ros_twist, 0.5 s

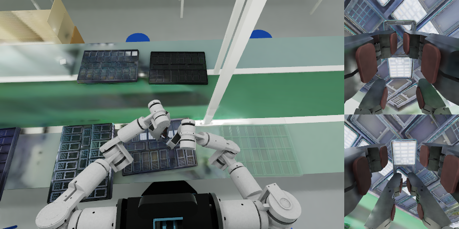R 437 -44 88, 11 14 -98, -75 66 1, 66. L 488 22 54, -4 -6 -100, 75 -66 1, 32. Camera 48 -6 1288, 45 -3 -89, -5 -100 1

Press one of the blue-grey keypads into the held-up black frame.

right_twist: {linear: {x: 0.019, y: -0.046, z: -0.012}, angular: {x: 0.00, y: 0.03, z: -0.22}}
right_gripper: {position: 0.067}
left_twist: {linear: {x: 0.000, y: 0.000, z: 0.000}, angular: {x: 0.00, y: 0.00, z: 0.00}}
left_gripper: {position: 0.063}
